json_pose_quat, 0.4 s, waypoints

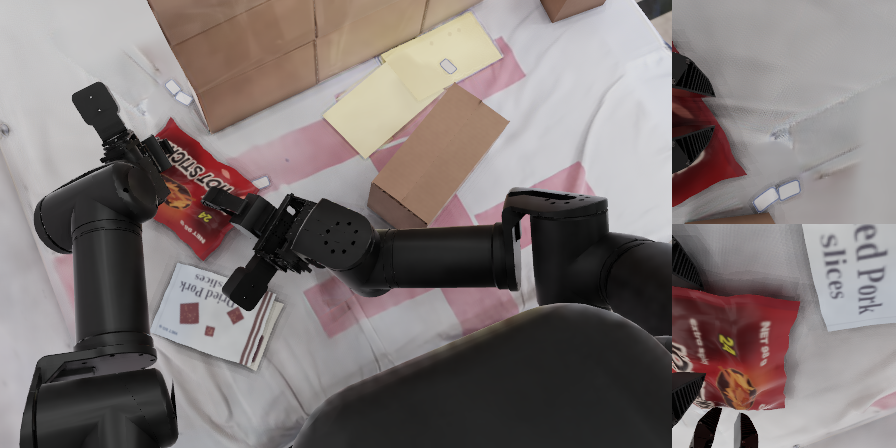R 464 86 30, 60 41 -69, 57 38 73, 66. L 610 169 41, 51 3 -86, 7 -100 1, 24. Camera 152 29 976, 21 -10 -97, -44 -90 0
{"right": {"position": [0.464, 0.086, 0.030], "rotation": [0.186, 0.432, 0.810, 0.351], "gripper": 0.066}, "left": {"position": [0.610, 0.169, 0.041], "rotation": [0.007, -0.963, -0.037, -0.266], "gripper": 0.024}}

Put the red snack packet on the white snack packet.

{"right": {"position": [0.465, 0.088, 0.030], "rotation": [0.188, 0.431, 0.809, 0.351], "gripper": 0.064}, "left": {"position": [0.601, 0.170, 0.032], "rotation": [0.009, -0.966, -0.035, -0.256]}}
